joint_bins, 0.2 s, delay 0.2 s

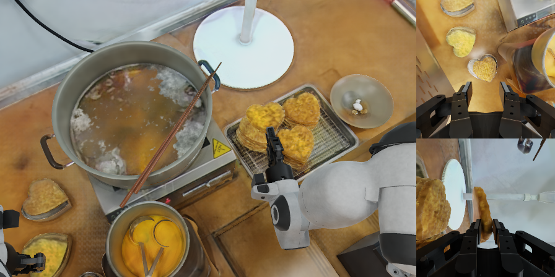R joints 56 39 -10 -140 -108 98 44, 479 -211 193, 92 -39 -3, 3 0 100, 19. L joints 4 -21 7 -140 3 120 -13, 421 458 422, 0 0 -100, -39 -92 0, 40. Camera 196 171 1182, 34 -20 -92, -51 -86 0

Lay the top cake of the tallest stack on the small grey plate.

123 127 126 124 132 130 130 55 128 128 128 128 128 128 128 119
